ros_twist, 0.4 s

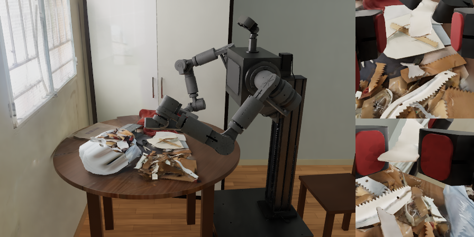R 400 -65 161, 36 93 8, 86 -36 36, 3. L 430 45 199, -14 -90 -42, -98 19 -7, 81. Camera 561 1777 880, -10 -93 -34, -99 10 0

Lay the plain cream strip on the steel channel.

right_twist: {linear: {x: 0.000, y: 0.000, z: 0.000}, angular: {x: 0.00, y: 0.00, z: 0.00}}
right_gripper: {position: 0.001}
left_twist: {linear: {x: -0.008, y: -0.039, z: -0.008}, angular: {x: 0.02, y: -0.01, z: 0.01}}
left_gripper: {position: 0.077}
